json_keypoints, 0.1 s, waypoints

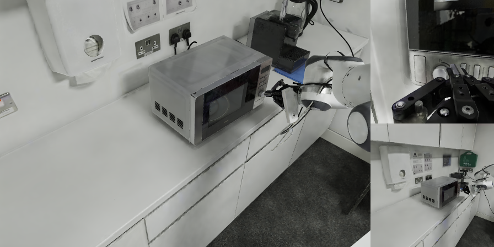R 740 -277 121, 89 17 -43, 43 7 90, 0. Camera 42 561 862, 64 -39 -66, -52 -85 0
{"arm": {"points": [633.5, -296.7, 173.0, 735.4, -277.5, 111.8, 744.0, -276.1, 129.9]}}

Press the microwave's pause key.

{"arm": {"points": [637.8, -300.6, 176.0, 740.5, -283.7, 115.6, 749.0, -282.1, 133.9]}}
